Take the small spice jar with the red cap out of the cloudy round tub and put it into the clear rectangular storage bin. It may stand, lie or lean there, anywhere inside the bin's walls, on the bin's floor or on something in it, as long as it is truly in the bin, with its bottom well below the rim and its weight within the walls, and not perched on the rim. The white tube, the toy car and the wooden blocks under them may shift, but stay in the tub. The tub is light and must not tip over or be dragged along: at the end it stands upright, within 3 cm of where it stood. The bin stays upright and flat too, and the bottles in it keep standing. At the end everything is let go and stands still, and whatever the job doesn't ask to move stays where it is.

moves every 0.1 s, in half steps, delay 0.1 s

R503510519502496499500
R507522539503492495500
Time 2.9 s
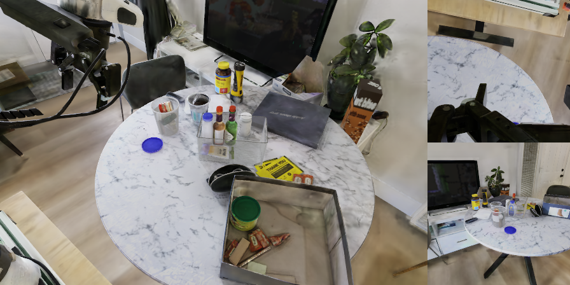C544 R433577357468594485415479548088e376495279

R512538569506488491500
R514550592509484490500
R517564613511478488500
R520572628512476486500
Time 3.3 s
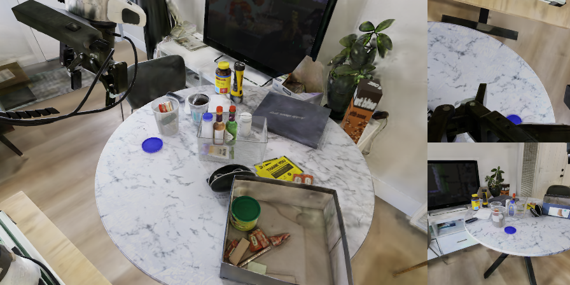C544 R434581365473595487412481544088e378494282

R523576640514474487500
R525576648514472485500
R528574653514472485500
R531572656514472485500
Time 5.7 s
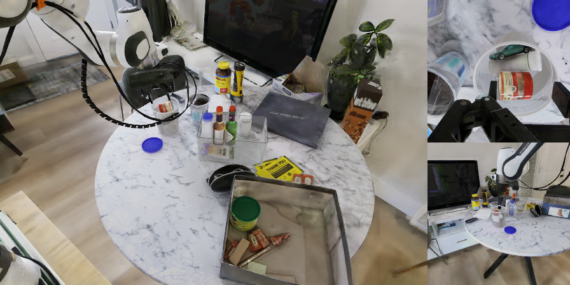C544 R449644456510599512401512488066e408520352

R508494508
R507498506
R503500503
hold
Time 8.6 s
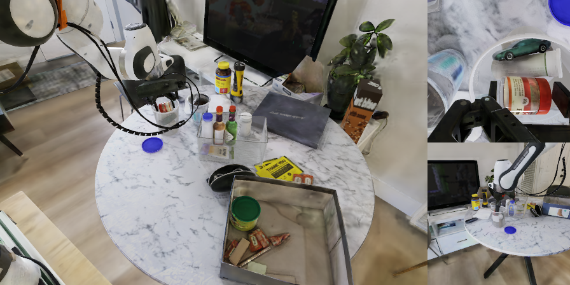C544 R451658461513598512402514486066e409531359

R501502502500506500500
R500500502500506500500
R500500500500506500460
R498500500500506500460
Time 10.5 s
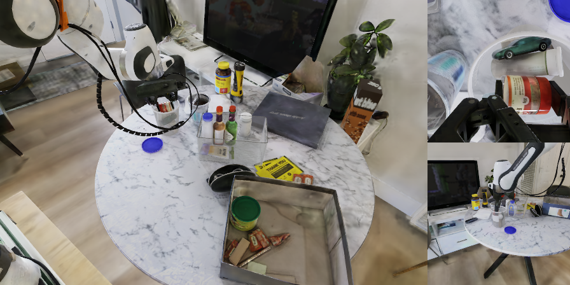C544 R452658462514598512402515490054e409531360

R499426494
R499400487
R496382483
R493378478
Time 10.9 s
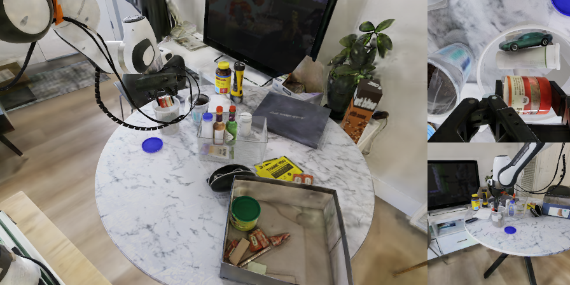C544 R452650463514598513402516490054e409528358

R490380473
R488416472495498503490
R486450474495496505490
R485478476497496505490
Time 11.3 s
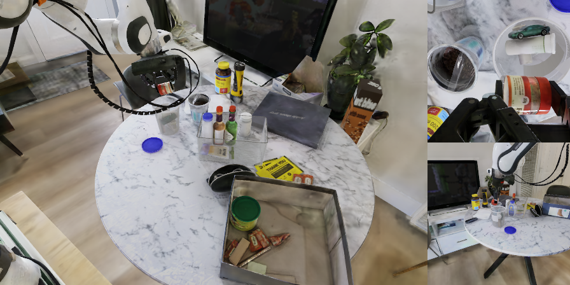C544 R453635463516598513402517491054e407522353

R484492480497496505490
R486494482497496505490
R487490485499496506490
R489488487499496504490
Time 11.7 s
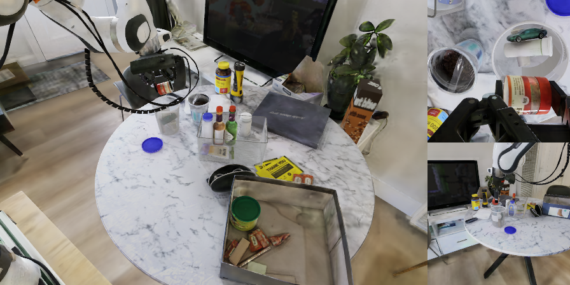C544 R453635462515598512402516491054e406520352

R490486489
R496490493
R499494496
hold
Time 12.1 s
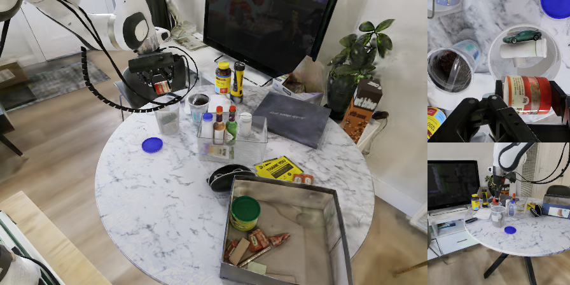C544 R451633460514598512402515489054e406519351

R502504500
R501506502
R501504504
R501504504
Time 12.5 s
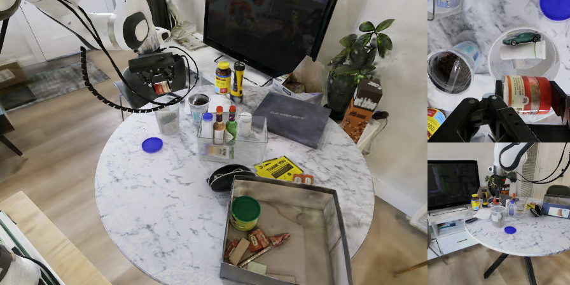C544 R452633459513598512402515489054e407518350

R501502504
R501502504
R501502504
R501502504
R520496484498502500490
R540490464498504500490
R566482432496508501490
R585472406494508501490
R596464388492510500490
R596458379492510500490
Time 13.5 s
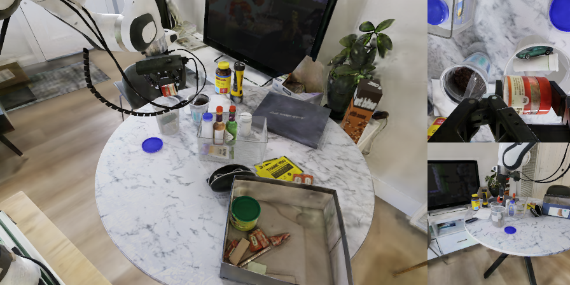C544 R461632453513599510401514492054e409517347

R595458383491510502490
R593460389491510502490
R601466399491510502490
R607470409492510500490
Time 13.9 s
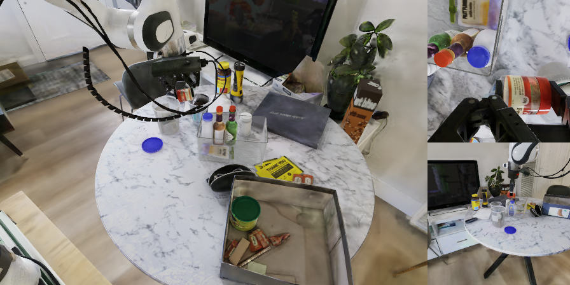C544 R477627437513599505401514498054e412513341

R616478424490510500490
R623480436490510500490
R632484456491510502490
R641492473491510502490
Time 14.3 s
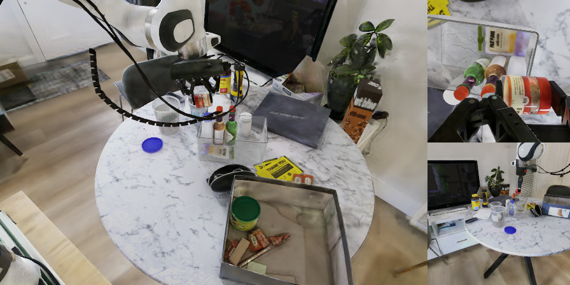C544 R494624424514599500401514503054e416513338

R648514485491510502490
R652532492492510500490
R638562499492508500490
R623582504492506500490
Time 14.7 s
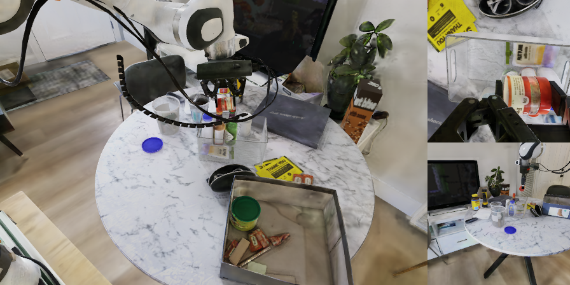C544 R513624418512599497401513508054e424519340

R595602509494504499490
R573612512494502499490
R552618515
R539618516
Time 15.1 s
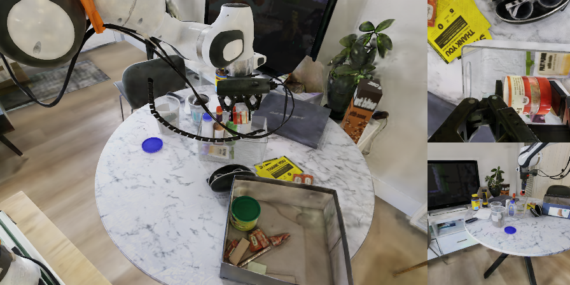C544 R524638416511599493401511510054e433531345

R533618518
R529618515
R530618514
R528618513501500494490
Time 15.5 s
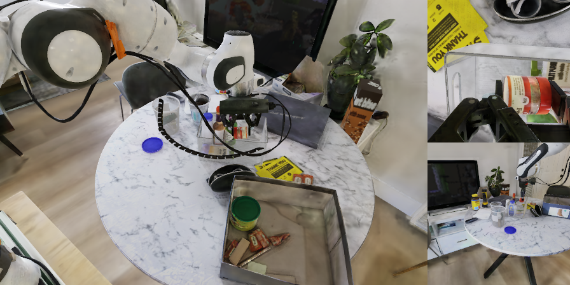C544 R525656416510599492401511509054e437542348

R528602513501502494490
R527586515501502494490
R527566515503502495490
R527554517504502493490
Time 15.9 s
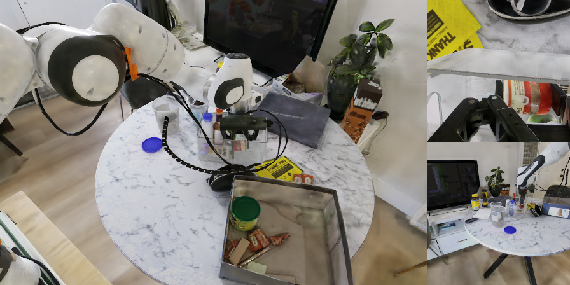C544 R526671416510599492401511509054e439551351

R525534514504502493490
R521520514503502495490
R519510513501502494490
R519504513
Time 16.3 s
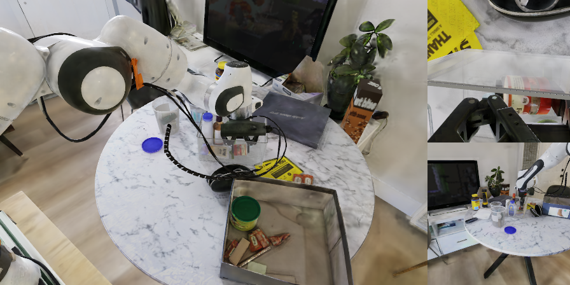C544 R527676416510599492401511509054e440555351

R517504513
R516506510
R513506507
R509506504
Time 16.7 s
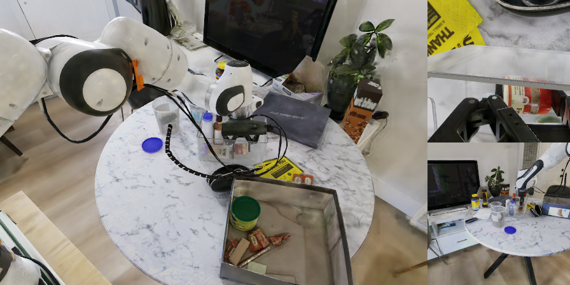C544 R528676418511599493401512509054e440556351

R508504502
R504502501
hold
hold
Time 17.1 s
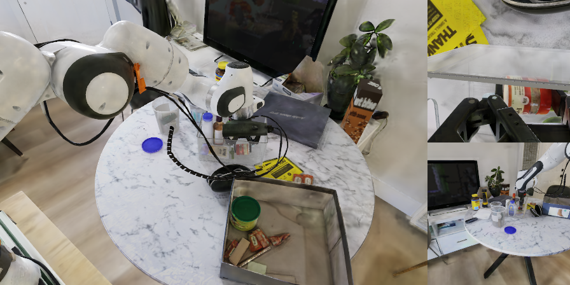C544 R529677418512599493401513510054e441558352

hold
hold
hold
R499498496
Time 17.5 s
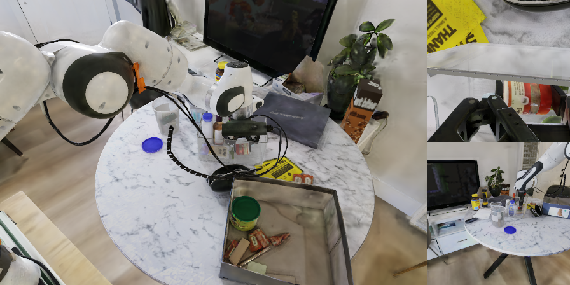C544 R529677418513599493401514510054e440558352

R501498496
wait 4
R499498498500500500516
R499498498500500500516
R499498498500500500516
R499498498500500500510
